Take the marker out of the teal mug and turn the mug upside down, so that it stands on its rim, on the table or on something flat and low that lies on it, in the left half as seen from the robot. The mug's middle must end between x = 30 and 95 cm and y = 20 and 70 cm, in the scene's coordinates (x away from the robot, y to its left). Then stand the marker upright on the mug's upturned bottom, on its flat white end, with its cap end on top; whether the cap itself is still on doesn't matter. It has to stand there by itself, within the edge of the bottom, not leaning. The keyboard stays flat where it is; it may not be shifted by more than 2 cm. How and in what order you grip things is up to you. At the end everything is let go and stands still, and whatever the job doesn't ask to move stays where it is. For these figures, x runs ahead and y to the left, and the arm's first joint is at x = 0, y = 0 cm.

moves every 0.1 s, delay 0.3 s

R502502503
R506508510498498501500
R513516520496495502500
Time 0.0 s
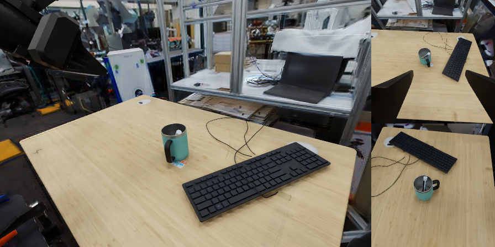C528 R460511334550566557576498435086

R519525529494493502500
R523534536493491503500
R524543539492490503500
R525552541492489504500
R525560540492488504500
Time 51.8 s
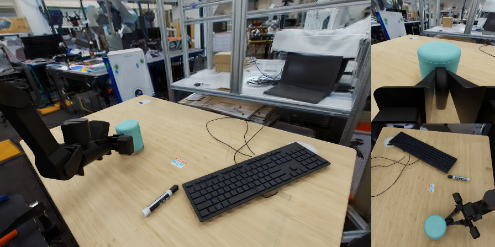C528 R436582396525527593596500474015

R500507499
R501506499
R500500500
R500500500
hold
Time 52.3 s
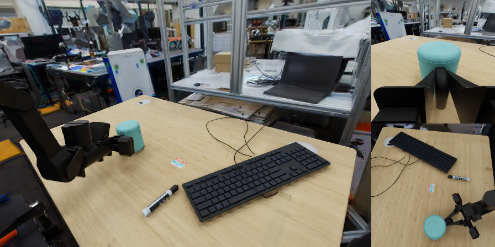C528 R436582396526525593596500474015

R501502499
hold
R500502499500500500524
R500502499500500500524
R500502500500500500522
hold
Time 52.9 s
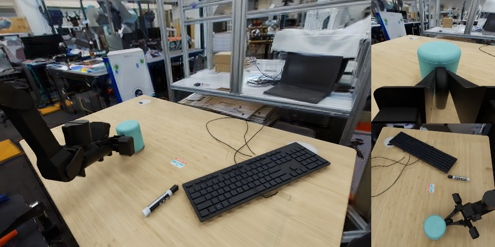C528 R436582396525526593596500474016

hold
hold
hold
hold
R498495492
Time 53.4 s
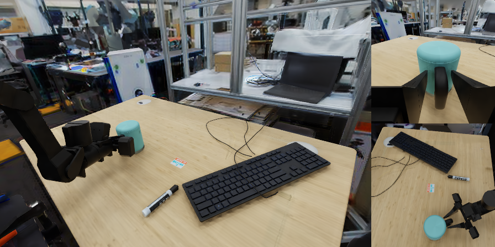C528 R436583396526526593596500473039

R495490485
R493485477
R492482473
R495487480492500502500
R499493489486500504500
R502497494482501505500
R503498495481501506500
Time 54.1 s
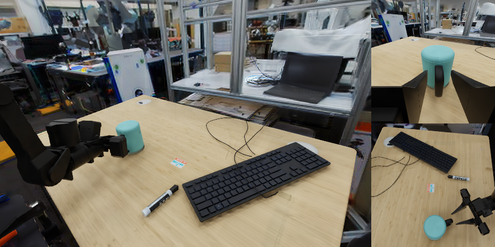C528 R433575387525527593596500474039

R503498497480501506500
R503500496479501506500
R504499496480501506500
R503498497482501506500
R502498498488500504500
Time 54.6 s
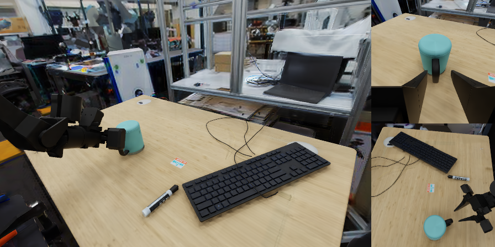C528 R435575384523557579596500472039

R502499497488500503500
R502500496484501504500
R502498498488501504500
R502499497488501504500
R502500497485501505500
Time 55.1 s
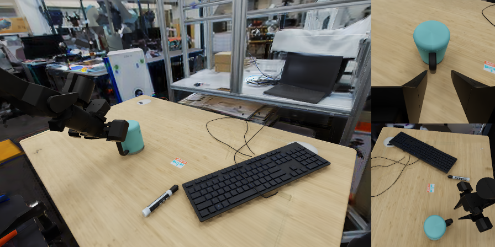C528 R436574383518580558596500471039

R502499498488500504500
R502500497488500504500
R502500496485500505500
R501499497487500504500
R501500496489501503500
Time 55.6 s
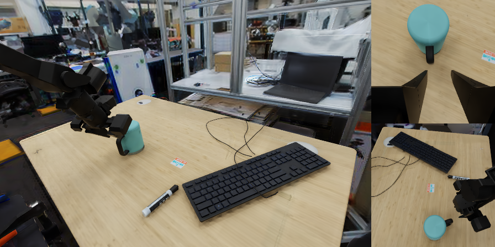C528 R438574382513591540595499470039

R502500497489501504500
R501500497493500503500
hold
hold
hold
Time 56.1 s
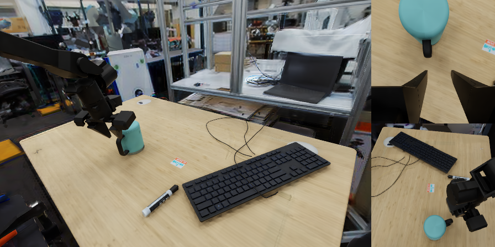C528 R438574380508598521595499469039

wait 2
R511505494497503501500
R540521475489511504500
R570537449481520508500
R584546425477527512500
R576544414477528515500
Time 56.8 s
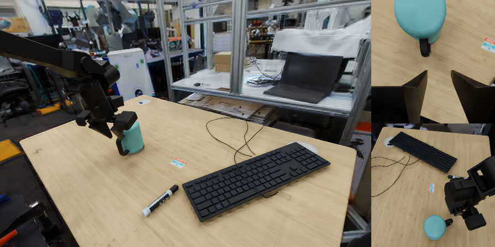C528 R441575379506598517594500467039

R557535420481524515500
R532522445488515511500
R512509477495506504500
R502502497
hold
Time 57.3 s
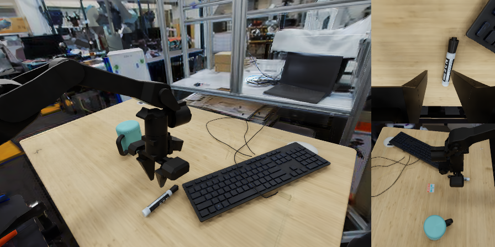C528 R475594342485597483573499431039

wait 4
R500502500
R500505499
R499507499
R500507498
R499507499
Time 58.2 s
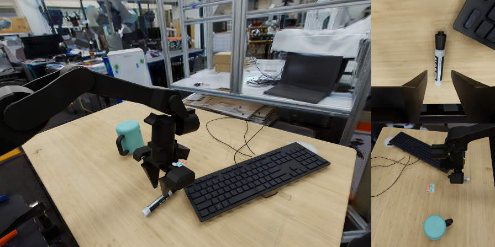C528 R476596339482597481571499429039

R500505499
R499504499
R500504499
R500506500
R500505500
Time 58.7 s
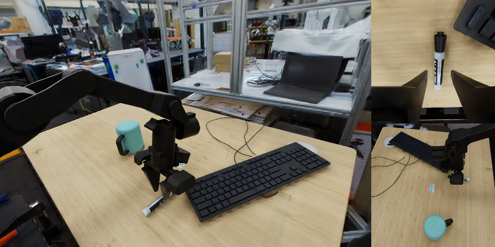C528 R476599339483597481571499429039

R500504500
R500504499
R500505499
R500505500
R500505500
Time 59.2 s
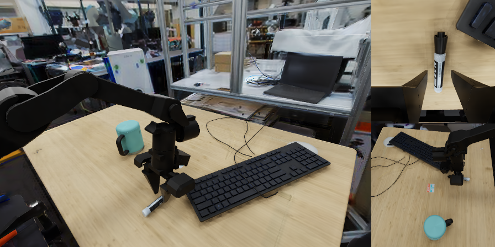C528 R476601339483597481571499429039

R500504500
R500504500
R500505500
R500504500
R500503499500500500470
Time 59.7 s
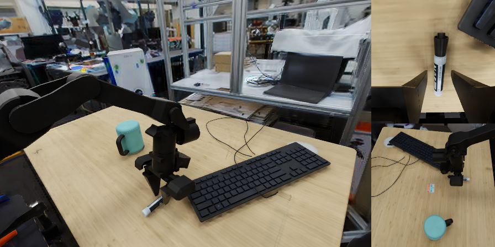C528 R476603339483597481571499429039

R500502500500500500470
R500501500500500500483
R500500500500500500495
R499500500500500501495
R500500499500500501495
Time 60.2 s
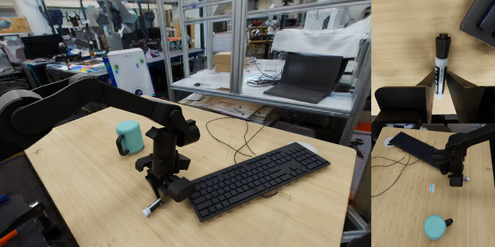C528 R476604339483597482571499429014

hold
hold
hold
hold
R499494502500499499490
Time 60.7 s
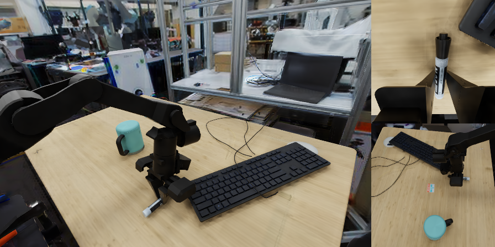C528 R476604338482597481571499429014

R498487504
R492476515504496496490
R488468525507494493490
R482465535510490491490
R479465541512489490490
R477465544513489490490
R477465545514489490490
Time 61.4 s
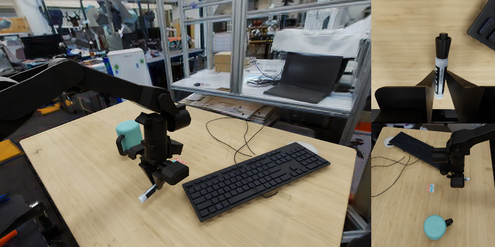C528 R472592348491599488576499435014

R477465544514489491490
R478465544514490491490
R477464544515490492490
R477464545515491492490
R476464545515491493490
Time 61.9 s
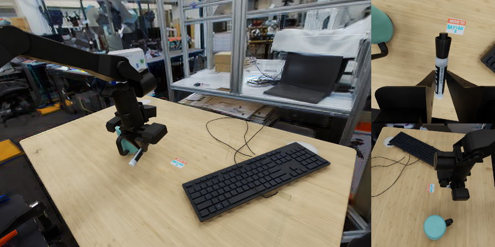C528 R461575370508599512587499451014

R477464544515492493490
R479468541517493493490
R481473537517494493490
R486485525516495494490
R492494515515497495490
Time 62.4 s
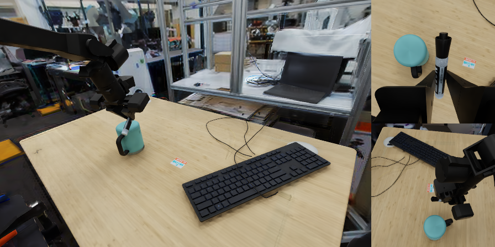C528 R450560391515592537593499464014

R496499509512499496490
R496500509513499496490
R495501509515499495490
R496501506513499496490
R498502505511499496490
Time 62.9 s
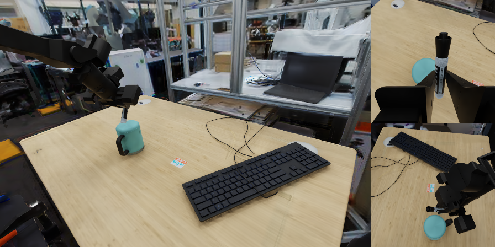C528 R445555401521576562595499469014

R497502505511499497490
R497502506511499497504
R496501504509499498490
R497501504508499497495
R498502504508499498495
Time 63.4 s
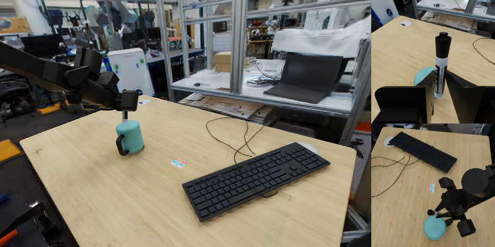C528 R443557404524560576596499470014

R497500504508499498495
R497501503507500498490
R497502503507500498490
R499501502505500498504
R499502502505500498500
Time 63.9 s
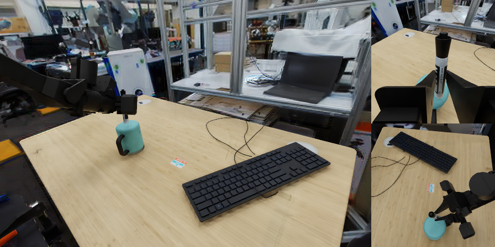C528 R442557406525549584596500472014

R499501503506499498490
R498503503507499498490
R497502503507499498490
R498502503507500498490
R498501503507499498504
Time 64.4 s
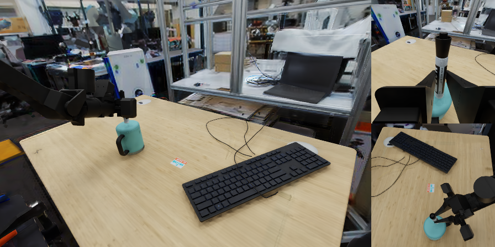C528 R441558408526538589596500472014

R498502503507499498490
R499500502504500499495
R499501501501500500495
R499501500500500500495
hold
